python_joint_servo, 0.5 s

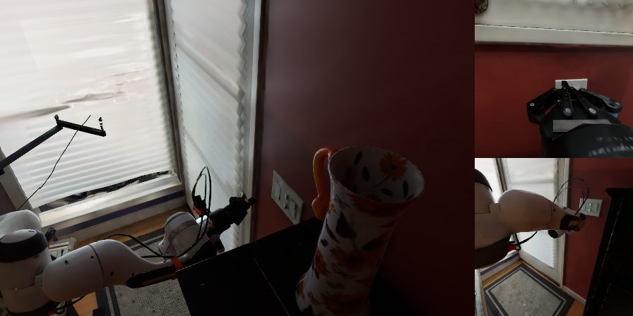R joints -69 67 81 -99 126 159 -105, 810 -24 373, 93 35 11, -10 -4 99, 1. Camera 551 -798 1178, 20 77 -60, 97 -25 1
arm.servo_j([-1.199, 1.173, 1.405, -1.736, 2.205, 2.767, -1.831])
arm.gripper.move(0.001)

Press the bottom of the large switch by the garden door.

arm.servo_j([-1.133, 1.169, 1.422, -1.568, 1.981, 2.854, -1.575])
arm.gripper.move(0.000)
